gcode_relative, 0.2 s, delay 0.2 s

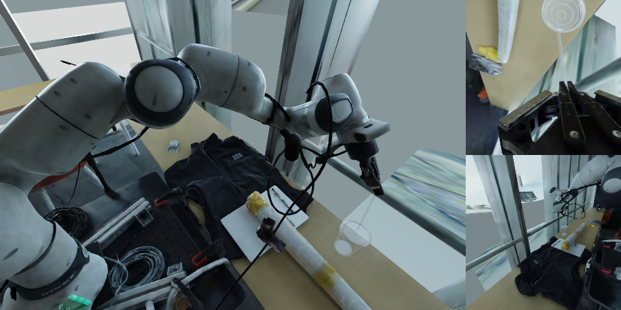R 770 -322 301, 5 -68 -74, 91 34 -25, 6. Camera 210 -383 804, 43 58 -69, 81 -59 0

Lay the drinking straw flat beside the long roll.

G91 G1 X0.0 Y0.2 Z-0.5 A0.5 B13.4 C14.5 S6.6
